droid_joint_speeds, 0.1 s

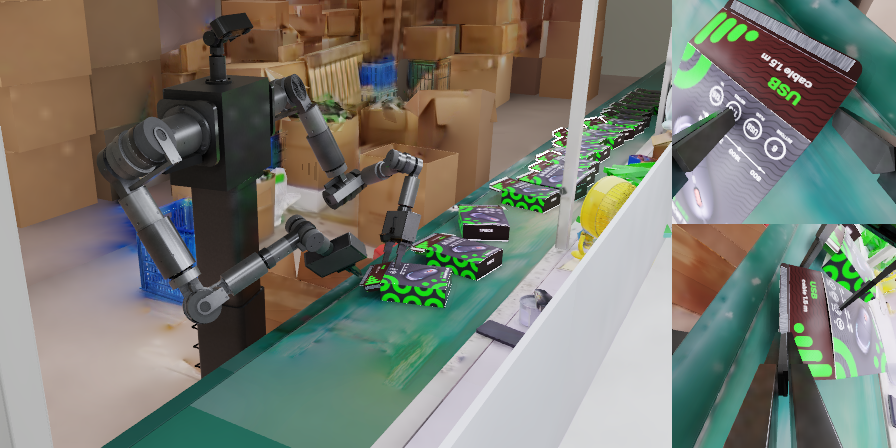R joints 123 -88 -134 -93 37 67 -57, 367 85 67, 33 67 -66, 86 8 51, 0. L joints -113 -79 128 -104 -49 98 92, 436 197 58, -10 -46 -88, -63 72 -30, 80. Camera 951 -1672 888, -33 88 -34, 94 35 0

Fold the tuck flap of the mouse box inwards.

[0.02, -0.04, -0.01, 0.03, -0.03, 0.02, 0.02, 1.00, 0.00, 0.00, 0.00, 0.00, 0.00, 0.00, 0.00, 0.00]
